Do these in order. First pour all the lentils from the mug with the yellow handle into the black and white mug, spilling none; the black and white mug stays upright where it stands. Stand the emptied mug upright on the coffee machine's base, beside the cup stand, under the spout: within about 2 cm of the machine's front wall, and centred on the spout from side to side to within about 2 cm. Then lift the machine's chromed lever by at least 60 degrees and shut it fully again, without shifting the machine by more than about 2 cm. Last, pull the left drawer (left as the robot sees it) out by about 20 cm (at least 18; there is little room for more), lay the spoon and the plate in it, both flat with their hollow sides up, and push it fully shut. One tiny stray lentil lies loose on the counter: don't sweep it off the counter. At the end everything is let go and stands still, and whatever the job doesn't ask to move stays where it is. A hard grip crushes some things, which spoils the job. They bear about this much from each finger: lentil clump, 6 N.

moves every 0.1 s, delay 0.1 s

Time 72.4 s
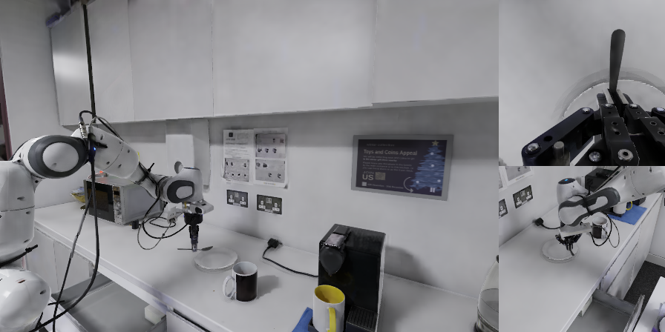C506 R443618496500600500476500597007e371511409

hold
R486501493
R473502486500499501493
R473502485
R463500481
R457499479501499500493
R450499476
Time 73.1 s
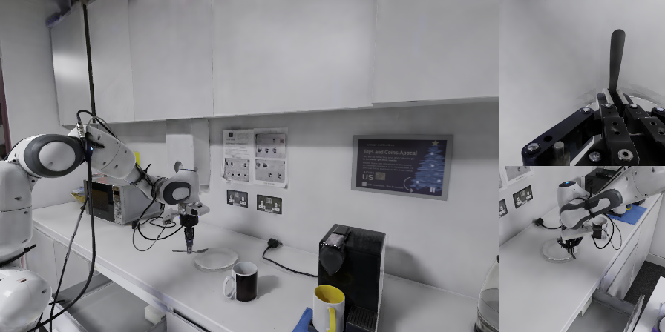C506 R437620494498600498474501596007e370510407

R457498479
R456498479502499498493
R454499479503499498493
R450500478503498498493
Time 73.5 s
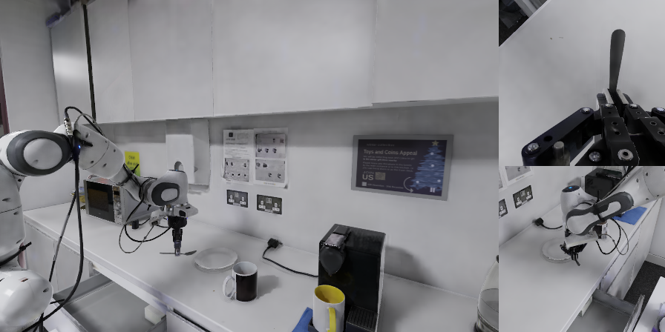C506 R425620490497600497472502596007e365507400

R460500481502499498493
R459500480502499498493
R458500480503499498493
R453501479503499498493
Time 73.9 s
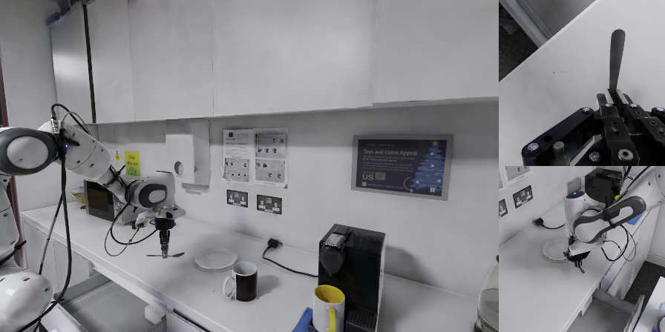C506 R414621486497600497469502595007e361506393

R462500482503499498493
R461500481503499497493
R460500480503499497493
R454501479502499497493
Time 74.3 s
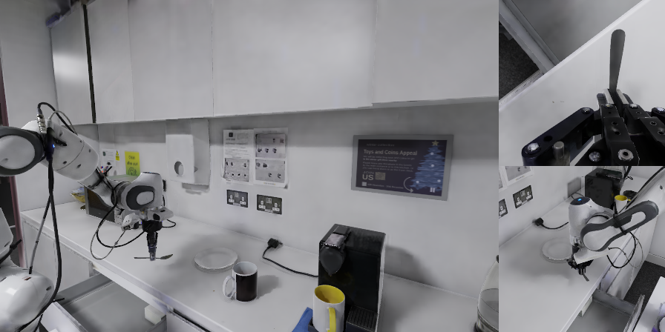C506 R402621483497600498467501594007e358505386

R464500482502500498493
R463500482503500498493
R461501480503500498493
R455503479503499498493
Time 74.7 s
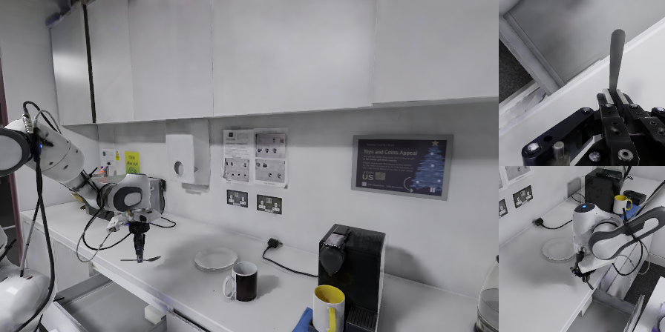C506 R391622480498600497465502594007e355505379

R463502482503500498493
R462504482503500499493
R461507481502500499493
R455510480
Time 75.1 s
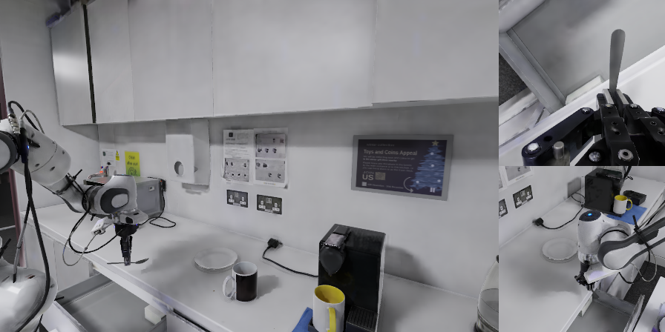C506 R381623476499600497463503593007e352506373

R463508483
R464514483502500500493
R465519483
R461526483502500501493
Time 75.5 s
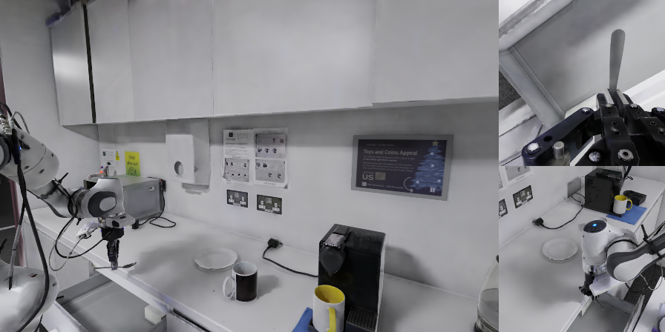C506 R370626473500600496461504592007e351506370

R468523485
R472528487501501500493
R476534489
R478537491
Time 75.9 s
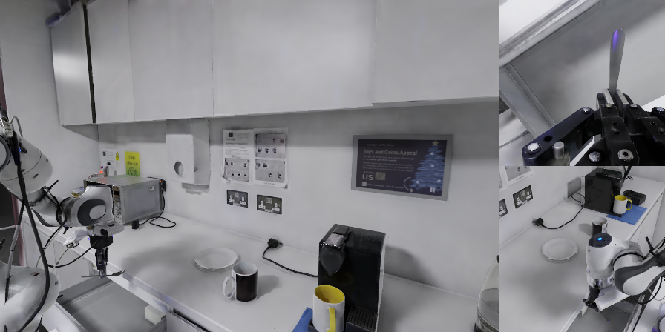C506 R361632470500600496459504591007e351506370

R480544493500502500493
R484549495
R487547497
R490549499
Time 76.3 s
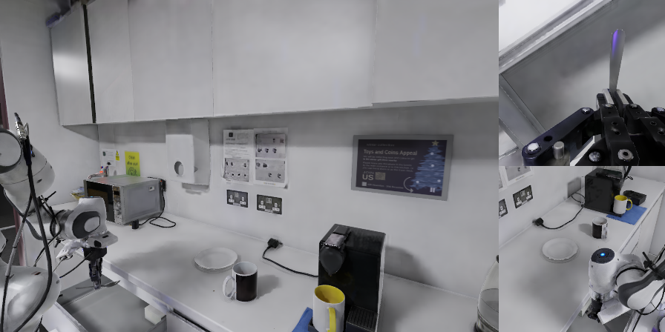C506 R356643468500600496459504591007e351506378

R492551501
R494546501
R496548501
R497549502
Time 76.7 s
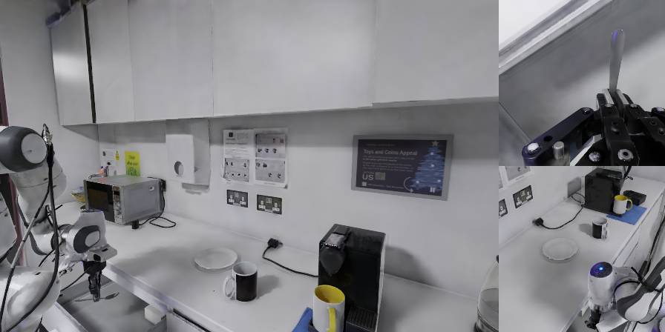C506 R354656469500600496459504591007e353506393

R499544503
R499546506501501500493
R500548508
R500541507
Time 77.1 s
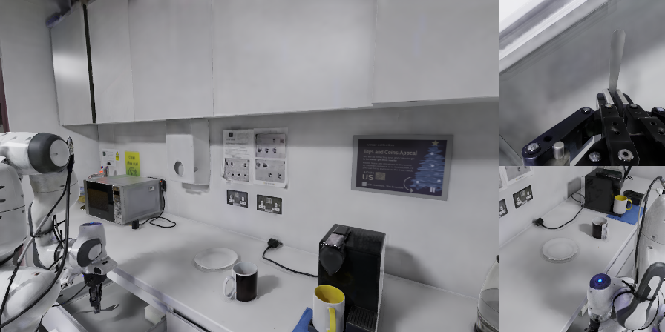C506 R353669470500600496459504591007e355509409

R501536507502502501493
R500530509503502500493
R499523508503501500493
R497519505
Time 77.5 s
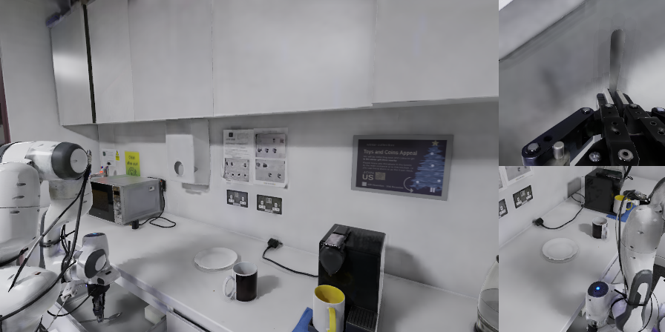C506 R354679472500600497459502591007e357515423

R497515503
R497514503
R498508502
R498503502502502500493
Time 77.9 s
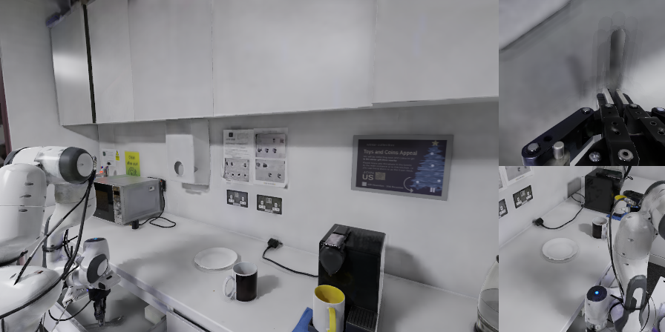C506 R354684473500600498459502591007e357519428

R498500501502502500516
R498498500502501500516
R497487499502501500515
R497476499502501500506
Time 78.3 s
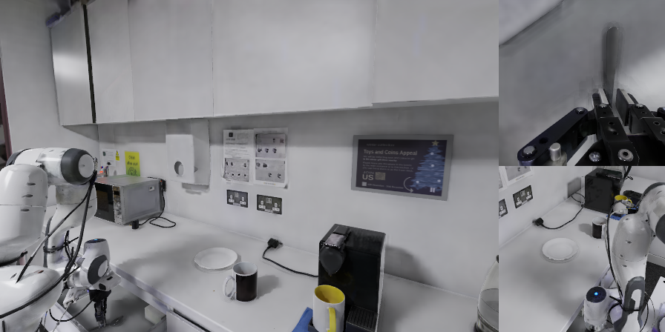C506 R354685474500600498459502591020e356519429

R498453498
R498433495
R502417491
R505408488
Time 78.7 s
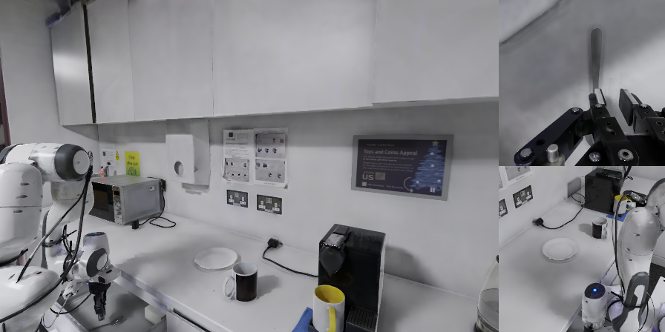C506 R353676477499600500460500592023e356515421

R506429485
R508431483
R511433482
R515427485
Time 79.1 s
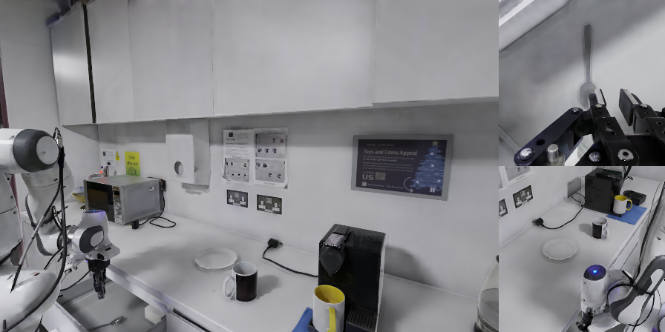C506 R354655478500600500460500592023e353507397

R518421488
R518423491
R517428492
R511452491
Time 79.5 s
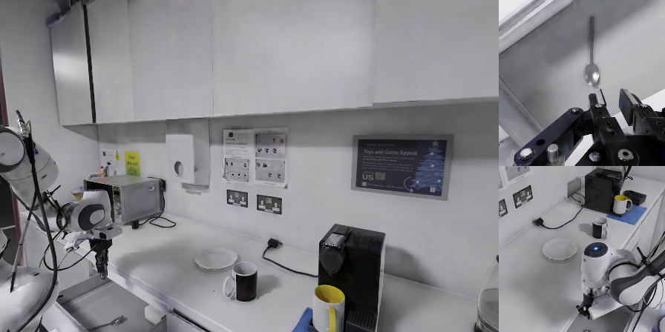C506 R358634477501600500461500592023e351506377

R506473491
R502490491
R501499492
R501501492
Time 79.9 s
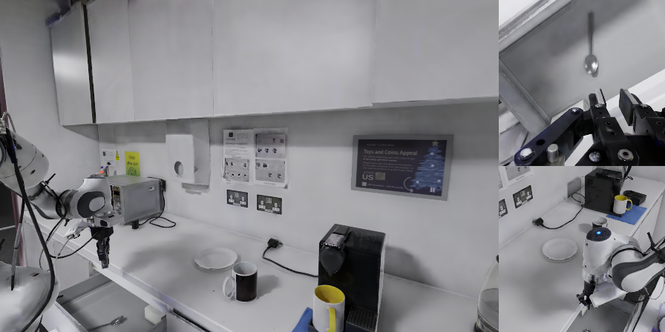C506 R360624477501600502461499592023e350507368

R501501492
R500500494
R500500496
R499499497
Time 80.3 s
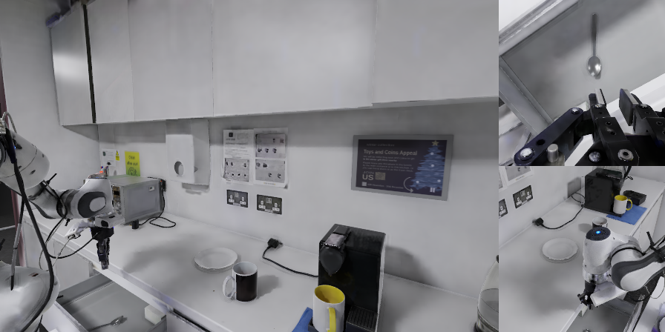C506 R361624475500600500460500592023e349507368

R499499498
R499499499
hold
hold
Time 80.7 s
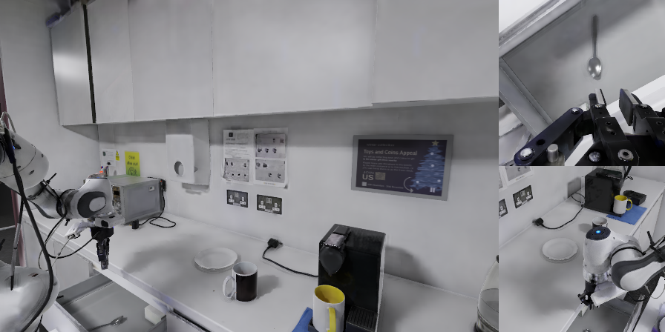C506 R361624475500600500460500592023e349507368

hold
hold
hold
hold
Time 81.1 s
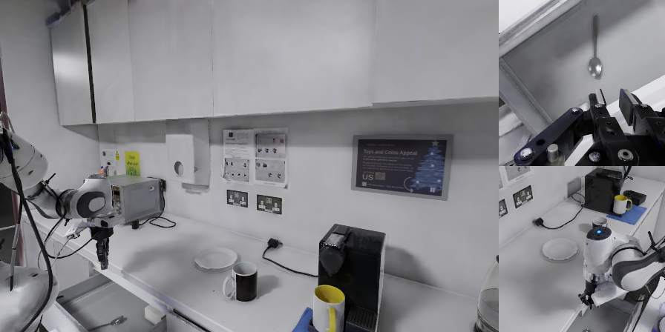C506 R361624475500600500460500592023e349507367

hold
R502500502e501500502
R507499506500496498500e503498507
R516499512499491495500e505497515
R529499520498486491500e509495526
R542499530496481488500e513493539
R553501539494477486500e516493553
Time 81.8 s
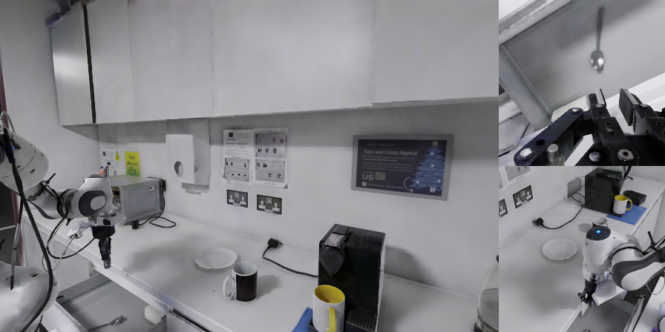C506 R366623476507600500450504587023e350507370

R563504546492473483500e519494564
R571506551490470481500e520496572
R579509554487469479500e521500577
R583510556486468478500e521504579
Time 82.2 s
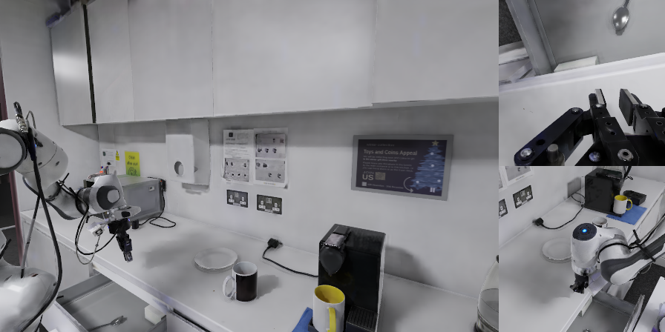C506 R383622485523597497433518572023e353506380

R587511556484468477500e520508580
R586510555483468476500e519512577
R584510553482470476500e517516574
R579508550482472477500e515518568
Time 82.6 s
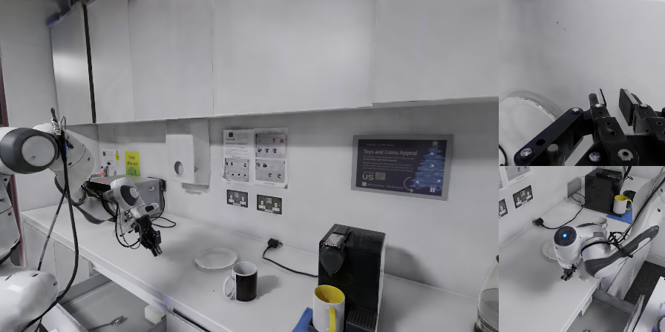C506 R409622496546589494422544544023e359506397

R572507545482475479500e512519562
R562506540484478481500e510519554
R549505535486482484500e507517544
R533504528490487488500e504514534
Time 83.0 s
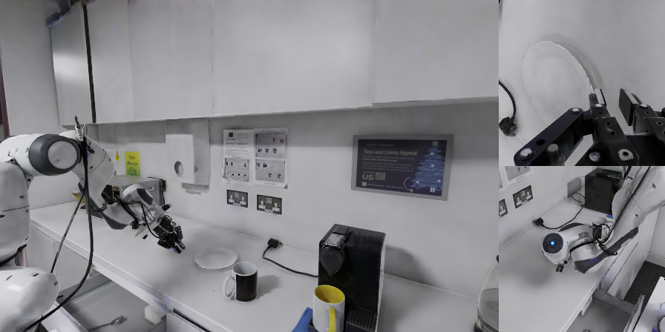C506 R430623504564577493425564517023e363510410

R518504522494491492500e501510524
R509503517496494495500
R504502513498496496500
R503502511498496497500
